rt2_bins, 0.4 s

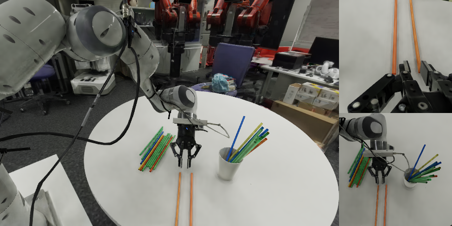R 511 -124 36, -61 -52 -60, -65 76 -1, 24. Camera 132 -418 545, 61 62 -49, 72 -69 2

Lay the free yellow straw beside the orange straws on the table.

0 153 111 170 108 77 86 186
